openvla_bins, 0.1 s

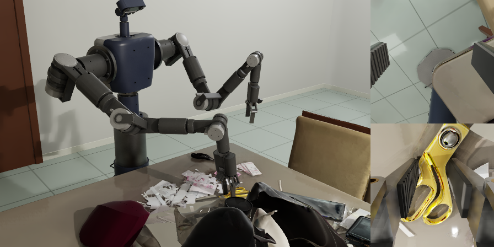R 176 280 1692, 15 87 48, -73 -23 64, 30. L 333 -20 2201, -5 91 41, 11 41 -90, 74. Camera 863, 0 -94 -34

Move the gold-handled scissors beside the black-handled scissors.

130 122 127 130 130 121 59 128 128 128 128 128 128 254
